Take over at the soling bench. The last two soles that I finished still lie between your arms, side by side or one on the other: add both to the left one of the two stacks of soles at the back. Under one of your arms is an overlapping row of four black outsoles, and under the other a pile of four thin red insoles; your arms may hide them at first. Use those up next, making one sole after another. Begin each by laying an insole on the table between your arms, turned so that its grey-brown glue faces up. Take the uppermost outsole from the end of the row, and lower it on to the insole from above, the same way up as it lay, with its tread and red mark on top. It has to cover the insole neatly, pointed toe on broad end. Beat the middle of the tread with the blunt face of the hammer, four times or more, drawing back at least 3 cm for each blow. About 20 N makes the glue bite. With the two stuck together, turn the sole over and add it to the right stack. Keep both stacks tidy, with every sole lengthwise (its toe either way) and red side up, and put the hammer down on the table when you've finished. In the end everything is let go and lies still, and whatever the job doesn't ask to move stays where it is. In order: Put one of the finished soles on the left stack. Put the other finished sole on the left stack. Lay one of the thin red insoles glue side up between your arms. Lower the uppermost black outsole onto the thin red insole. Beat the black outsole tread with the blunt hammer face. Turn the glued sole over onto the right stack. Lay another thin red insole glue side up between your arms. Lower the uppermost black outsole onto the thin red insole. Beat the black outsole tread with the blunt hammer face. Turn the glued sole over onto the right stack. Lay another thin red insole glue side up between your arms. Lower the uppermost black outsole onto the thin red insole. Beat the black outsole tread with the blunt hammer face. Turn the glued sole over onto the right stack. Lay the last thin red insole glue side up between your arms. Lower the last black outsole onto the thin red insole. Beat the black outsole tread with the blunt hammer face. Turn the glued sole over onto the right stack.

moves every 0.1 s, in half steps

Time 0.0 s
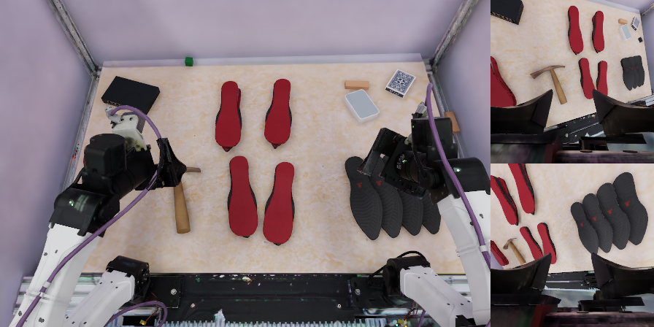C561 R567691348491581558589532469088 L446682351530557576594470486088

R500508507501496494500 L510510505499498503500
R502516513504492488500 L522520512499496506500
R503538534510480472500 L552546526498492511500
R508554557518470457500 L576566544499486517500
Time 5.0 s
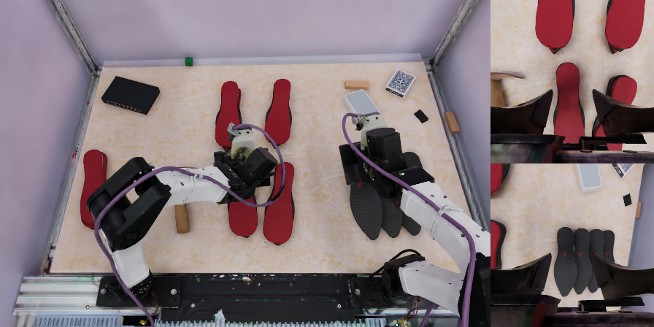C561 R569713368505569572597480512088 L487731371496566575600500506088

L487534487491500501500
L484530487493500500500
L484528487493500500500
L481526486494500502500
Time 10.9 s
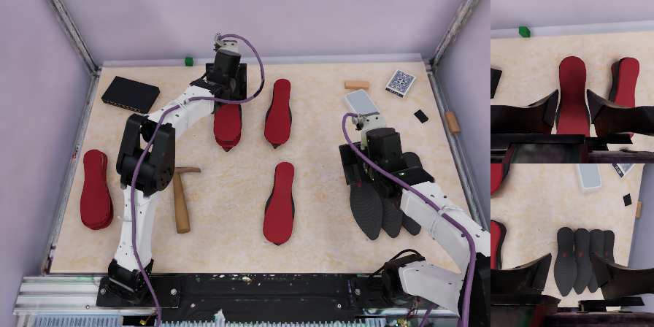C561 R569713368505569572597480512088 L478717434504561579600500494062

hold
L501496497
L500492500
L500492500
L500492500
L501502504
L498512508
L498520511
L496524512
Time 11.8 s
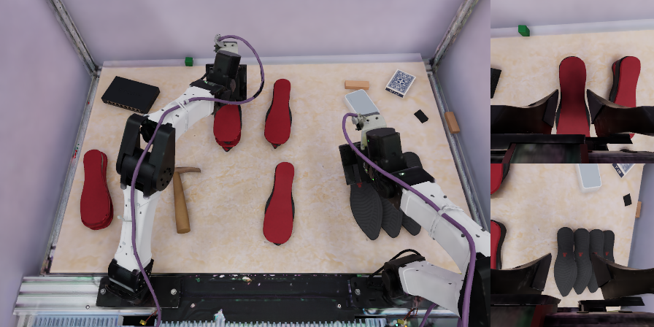C561 R569713368505569572597480512088 L478717434505561579600500494062

L495530515
L494538513
L493544514
L492546513
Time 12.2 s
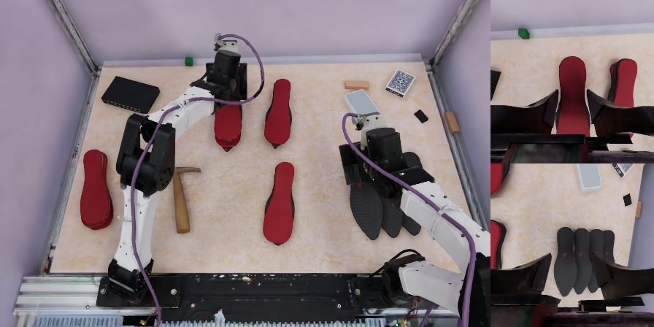C561 R569713368505569572597480512088 L478716435506560580600499494062

L489550512495498503490
L488554510493498504490
L489554509493498504490
L489554509493500504490
L491554508493500504490
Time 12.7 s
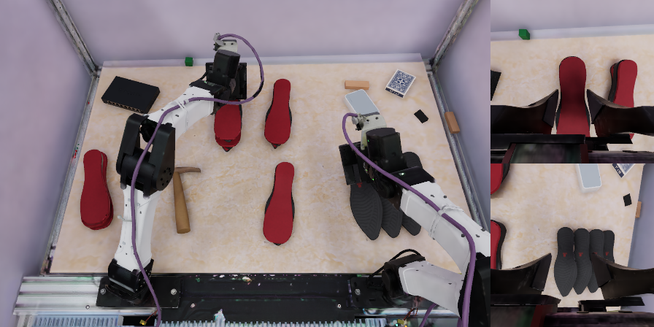C561 R569713368505569572597480512088 L478716435506559580600499494062

L491552508493500504490
L491552508493498504490
L493546507495500503490
L494528506
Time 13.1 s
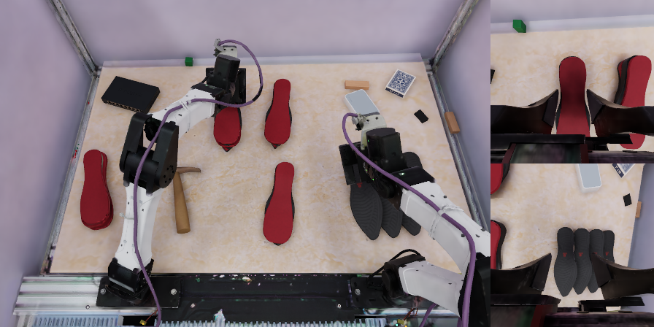C561 R569713368505569572597480512088 L477723436504562578600500495062

L499500506
L502490506
L502492503
L503494501
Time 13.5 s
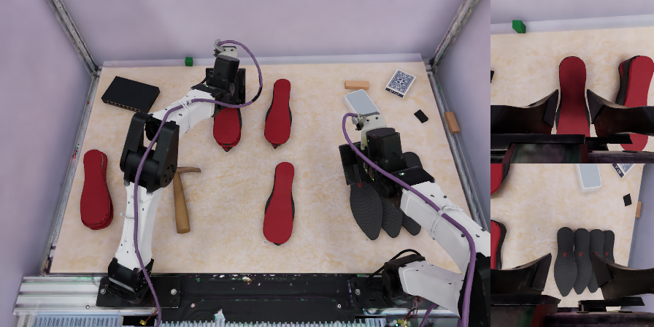C561 R569713368505569572597480512088 L477723436504562579600500494062

L503494501
L503494501
L502494499
L502494499
L502496499
L502496499
L502496499
L502496499
L500496500
L500496500
L500496500
L500496500
L500496500
L500496500
L500496500500500500528
L500496500500500500527
L500496500500500500525
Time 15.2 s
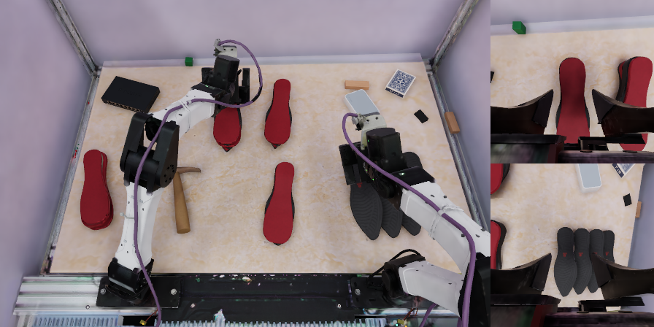C561 R569713368505569572597480512088 L477723437505561579600500494086

hold
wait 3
L499488496
L499476496
L499446491
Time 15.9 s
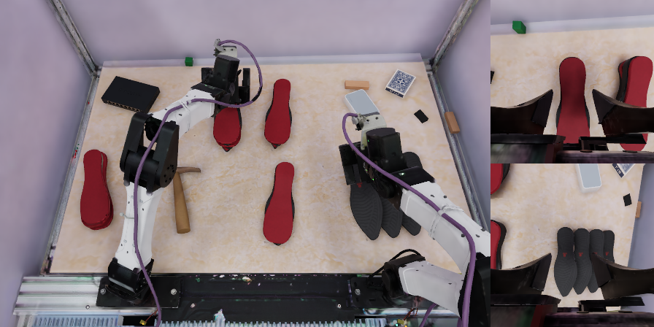C561 R569713368505569572597480512088 L477723436504562578600500494087

L501416490
L506396480
L511392469
L527428435496502501500
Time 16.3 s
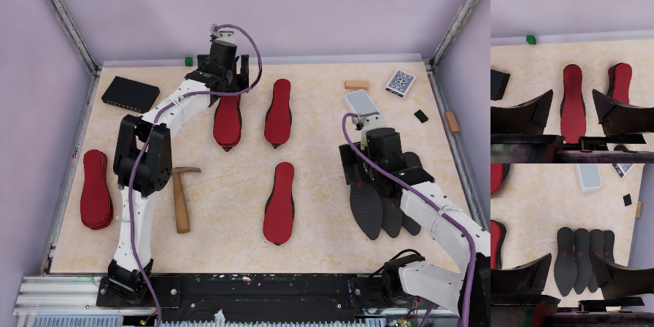C561 R569713368505569572597480512088 L477707436505559580600499494087

L542466406492502503500
L565510372491504504500
L576548346487504506500
L577564340489502505500
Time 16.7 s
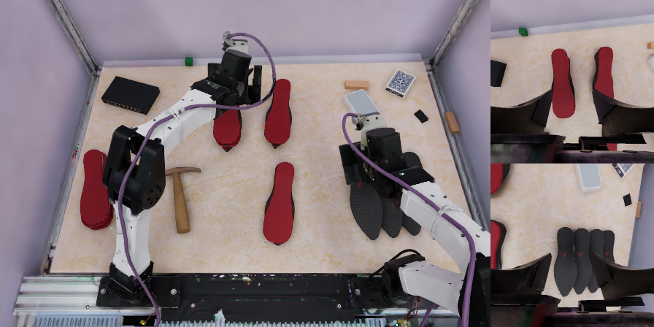C561 R569713368505569572597480512088 L487704417510562578599500488087

L575558351492500503500
L570548359498498501500
L568540363
L567540361502494499500
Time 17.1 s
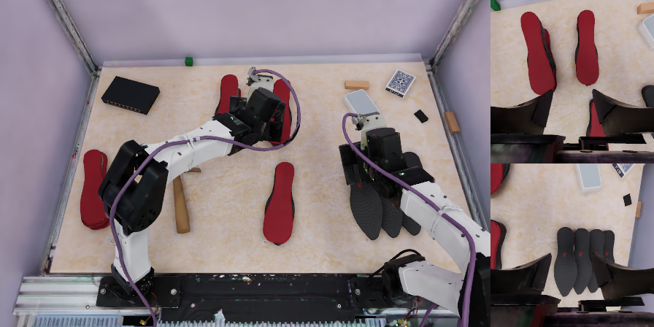C561 R569713368505569572597480512088 L500710393513564576598501482087

L567542361500494500500
L564546363498494501500
L556552366499492503500
L529566395499490506500
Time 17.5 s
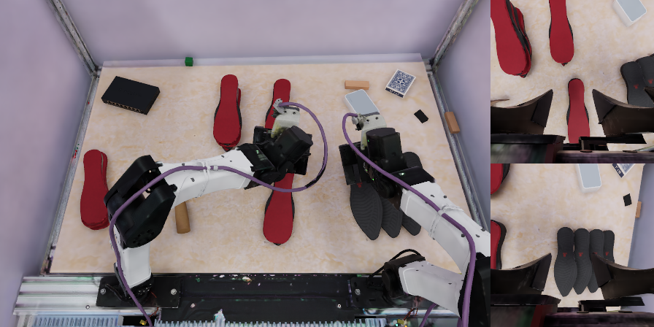C561 R569713368505569572597480512088 L514712374519563575597498477087

L506582425498488508500
L483584463498486511500
L475582490499486510500
L479570497499488510500
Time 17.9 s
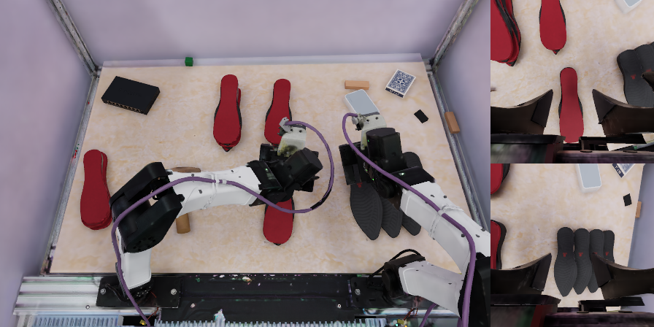C561 R569713368505569572597480512088 L518717365519563575598497478087

L479564497498490511500
L481554496498492511500
L478550495499492513500
L478550495499494513500
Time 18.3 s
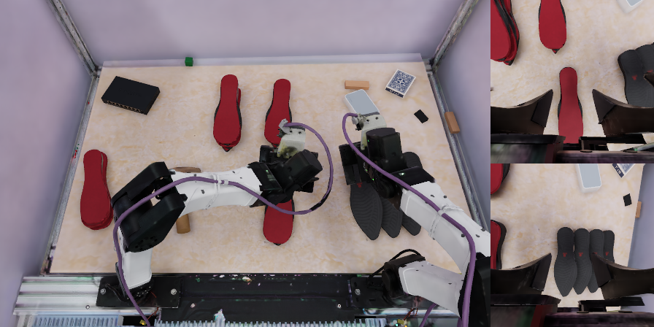C561 R569713368505569572597480512088 L518718365518563576598496479087

L478550495499494513500
L478548495499494513500
L485532495498496508500
L492510498
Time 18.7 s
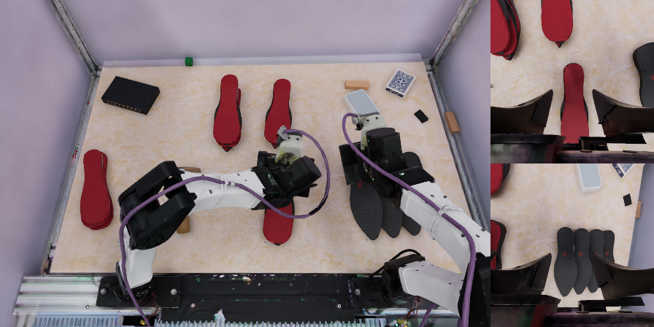C561 R569713368505569572597480512088 L515725365513564575598502482087

L498496501
L500494500
L500496500
L500496500
L500496500
L502494499
L502494499
L502494499
L502496499
L502496499
L500496500
L500496500
L502496499
L503494501
L503494501
L503494501
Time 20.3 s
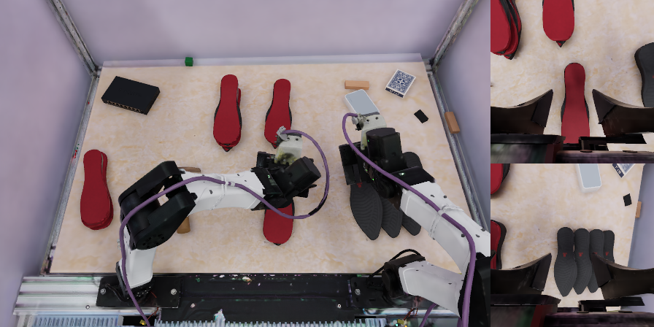C561 R569713368505569572597480512088 L514725365512564576598502482087

L503494501
L503496501
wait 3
L503514501
L504528499497500499500
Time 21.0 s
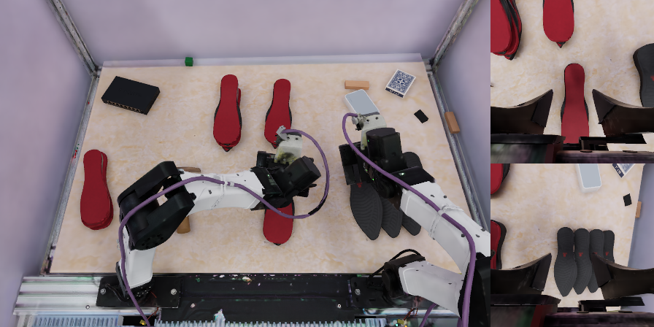C561 R569713368505569572597480512088 L515724365513564576598501482087

L503528498
L502540496
L498550494493500504500
L498558494493500504500
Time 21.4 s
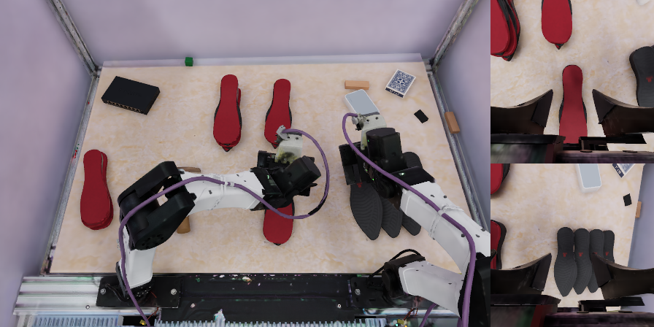C561 R569713368505569572597480512088 L516725365514563576598499482087

L498562494492500505500
L497560492493500507500
L496558493493500507500
L496556493493500504500
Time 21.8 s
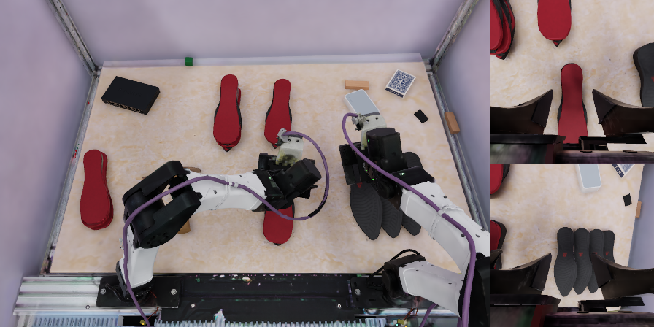C561 R569713368505569572597480512088 L516728365514564576598500482087

L496552493493500504500
L495550492493500504500
L496548493494500506500
L496544493494500506500
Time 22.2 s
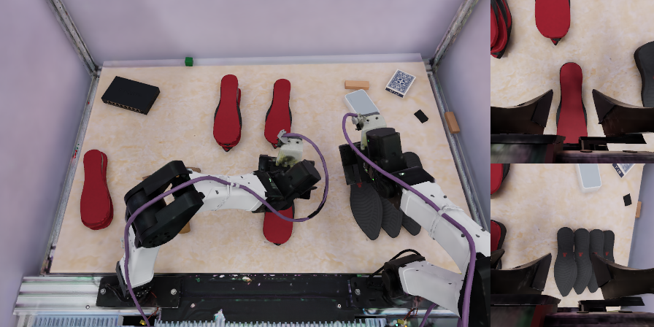C561 R569713368505569572597480512088 L516729365515564576598499482087

L493544493493500507500
L493542493493500507500
L493540493494500506500
L493540493494500506500
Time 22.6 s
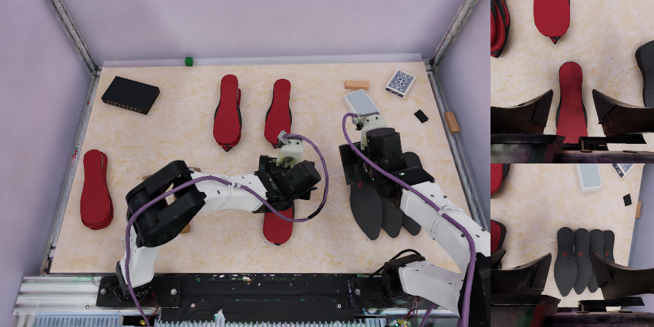C561 R569713368505569572597480512088 L516731365514565575598499482087

L493536493494500506500
L494522494
L499506498
hold
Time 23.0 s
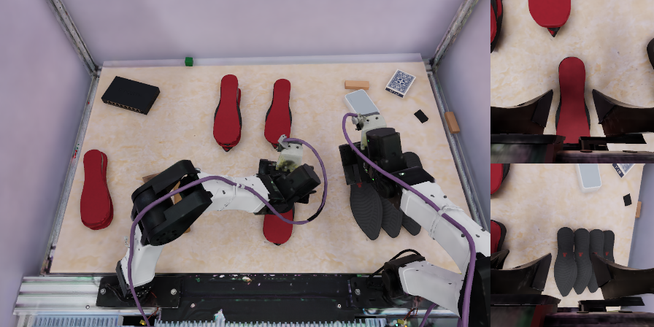C561 R569713368505569572597480512088 L516735364513566574598501482087

hold
hold
L500498500500500500460
L500498500500500500460
L500498500500500500460
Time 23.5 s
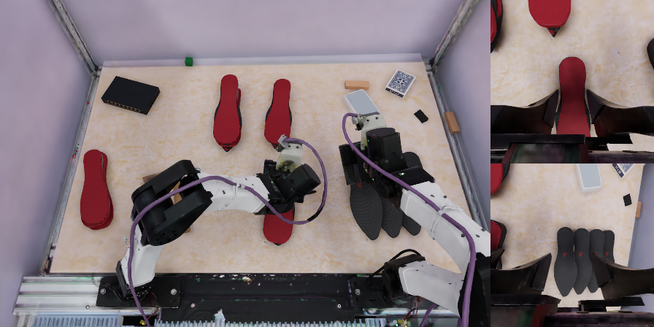C561 R569713368505569572597480512088 L516735364513567574598501482062

L500498500500500500470
L500498500500500500470
L500498500500500500470
L500486500
L500474500
L500438500
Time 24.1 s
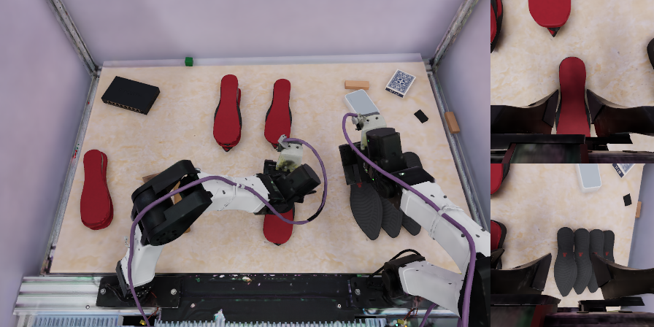C561 R569713368505569572597480512088 L515735364513567573598502482062

L498404501
L501368504
L510336512505498492490
L502338537510496489490
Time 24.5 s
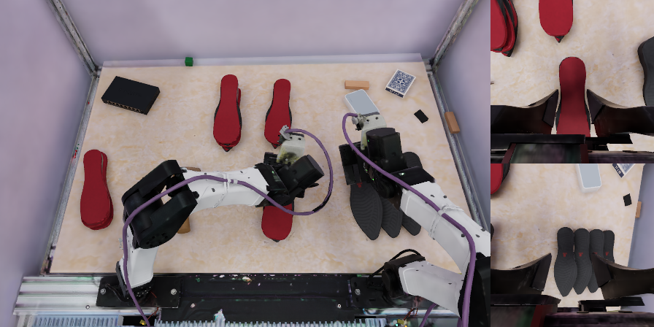C561 R569713368505569572597480512088 L515723364511568572598503481062

L482360552509496492490
L448402589509494496490
L427428622510494501490
L418438646513494498490
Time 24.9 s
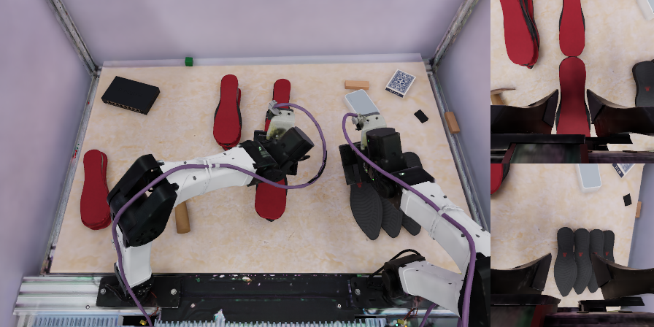C561 R569713368505569572597480512088 L507714375507568573599504487062

L425436656518498495490
L438430662524502489490
L447428668526504488490
L450432673527504490490
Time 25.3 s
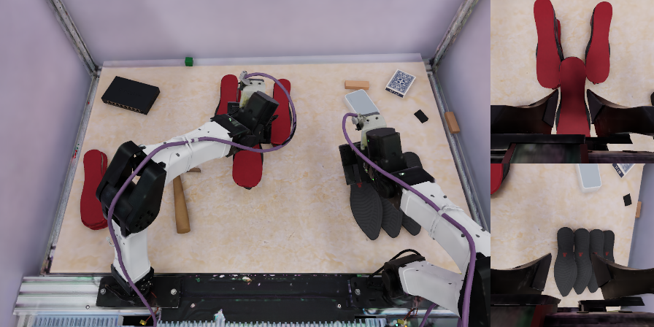C561 R569713368505569572597480512088 L491710397503565576600503493062

L450440676526504493490
L445450672526506495490
L443450669526506495490
L456460648526506495490
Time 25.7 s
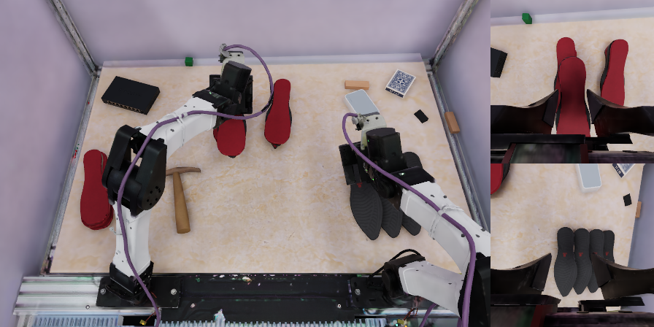C561 R569713368505569572597480512088 L480710420501562579600503496062

L470470629524506494490
L493482588521508496490
L510488563518508495490
L517472544518508495490
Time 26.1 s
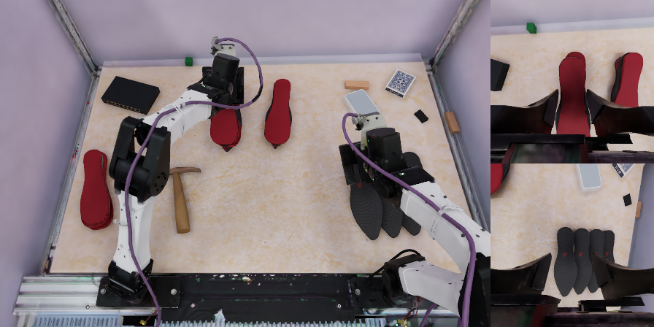C561 R569713368505569572597480512088 L476715430502561579600503496062

L516456540520506494490
L512446537520504494490
L510446537520504494490
L508446535520504494490
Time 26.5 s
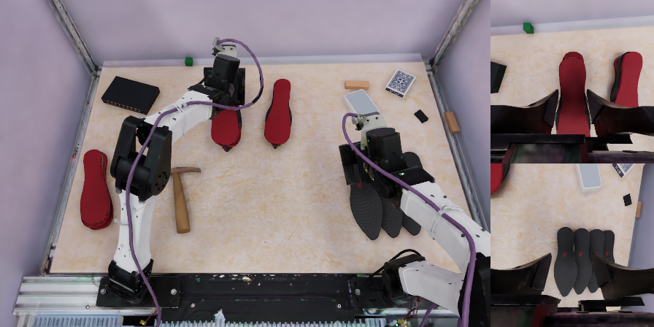C561 R569713368505569572597480512088 L476716430503561580600502495062

L508448535520504494490
L506450532518502495490
L505460526514500496490
L500476514508500497490
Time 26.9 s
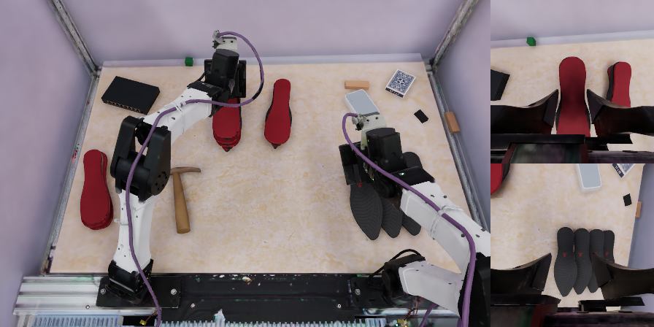C561 R569713368505569572597480512088 L478710435505554584600500493062

L498492504
L496502498
L497504495
L498504494
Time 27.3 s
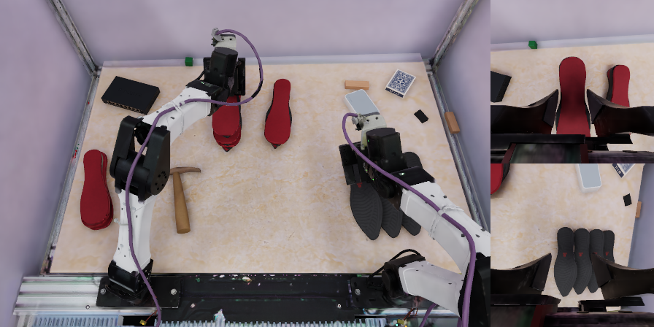C561 R569713368505569572597480512088 L477709435505553585600500494062

L498504494
L499504496
L499504496
L499504496
L499504496
L499504496
L499504496
L499504496
L499502496
hold
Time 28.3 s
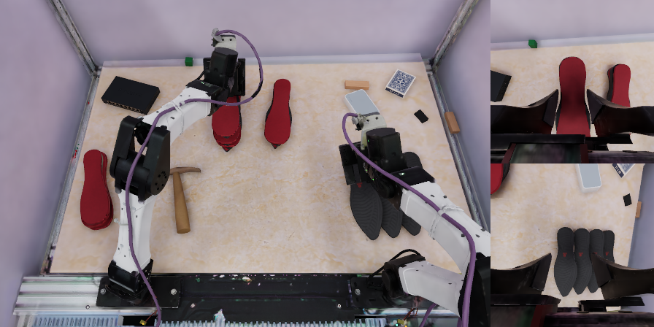C561 R569713368505569572597480512088 L477709435505554584600501494062

hold
L500514500
L499524503
L499530506
L499536506
L500538507498500501490
L498542508
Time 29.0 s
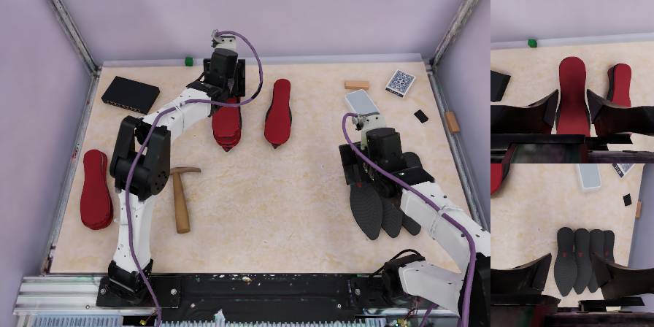C561 R569713368505569572597480512088 L477710435505554584600501494062

L498548508
L498546508
L498544508
L497542509
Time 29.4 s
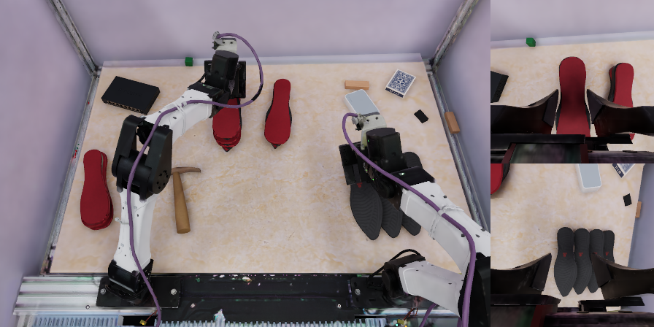C561 R569713368505569572597480512088 L478712435505554584600501494062

L495538508
L497536507
L496534505
L498532504
L498534504
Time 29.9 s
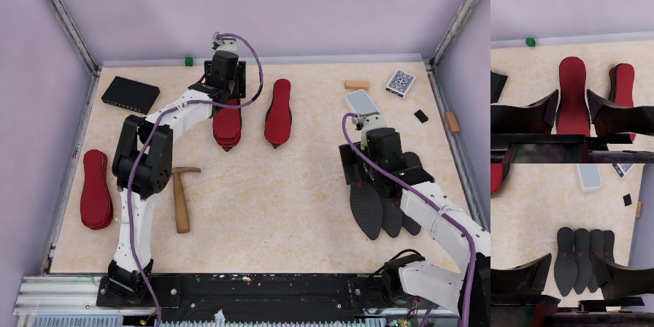C561 R569713368505569572597480512088 L477713436505553584600500494062

L498534504
L497532502
L496522501
L497506502
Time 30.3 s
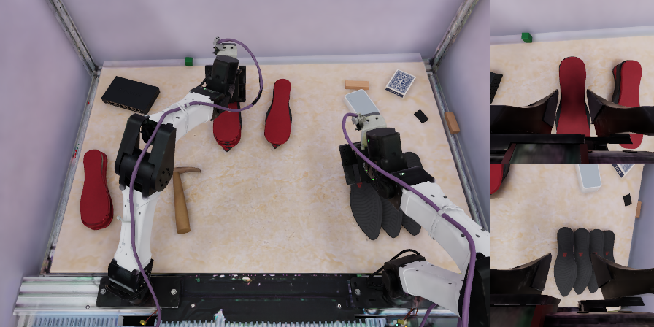C561 R569713368505569572597480512088 L477718436505555583600501493062

L499494503
L498494501
L500494500
L500494500
L500496500
L500496500
L500496500
L500496500
L500496500
L500496500
L500496500
L500496500
L500496500
L500496500
hold
L500496500
L500496500500500500527
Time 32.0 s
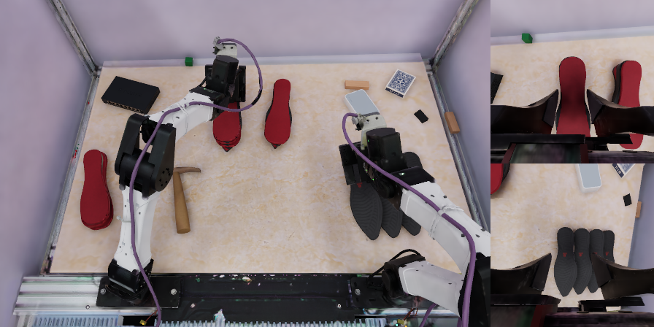C561 R569713368505569572597480512088 L477718436505555584600501493062

L500496500500500500527
L500496500500500500525
hold
hold
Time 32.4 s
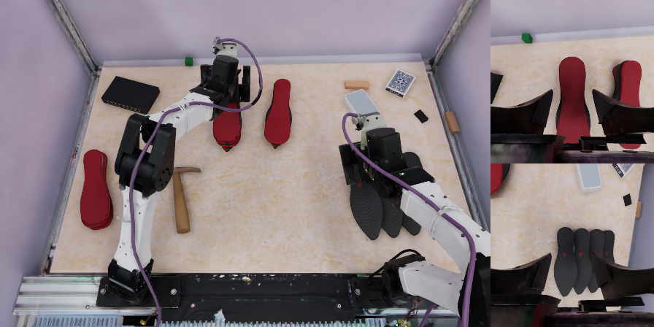C561 R569713368505569572597480512088 L477718436505555584600501493087

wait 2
L500484500
L501474497
L500442493
L501408490
L491386482501498497500
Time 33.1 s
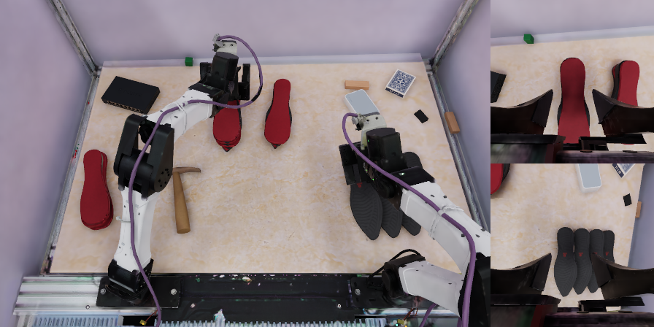C561 R569713368505569572597480512088 L477713436505556583600501493087

L481376472
L446414447497494499493
L414456430493492500493
L379506409486488500495
